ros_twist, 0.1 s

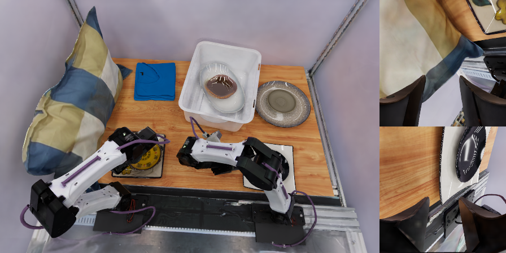R 157 -126 73, 32 -70 -64, 5 -66 75, 49. L 124 349 169, 27 59 -76, -55 -56 -63, 50. Camera -142 33 959, 47 2 -88, 6 -100 1

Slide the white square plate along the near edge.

right_twist: {linear: {x: 0.000, y: 0.000, z: 0.000}, angular: {x: -0.02, y: 0.03, z: 0.03}}
right_gripper: {position: 0.050}
left_twist: {linear: {x: 0.000, y: 0.000, z: 0.000}, angular: {x: 0.00, y: 0.00, z: 0.00}}
left_gripper: {position: 0.050}
